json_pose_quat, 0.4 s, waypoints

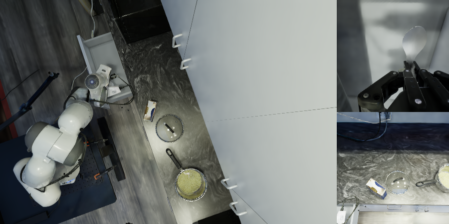R 422 437 -66, 9 23 -97, -100 2 -9, 10. Camera 662 19 1404, 2 6 -100, 93 -36 0
{"arm": {"position": [0.422, 0.437, -0.066], "rotation": [0.113, -0.697, 0.706, 0.049], "gripper": 0.010}}

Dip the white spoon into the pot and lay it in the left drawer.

{"arm": {"position": [0.435, 0.450, -0.133], "rotation": [0.118, -0.693, 0.710, 0.044], "gripper": 0.000}}
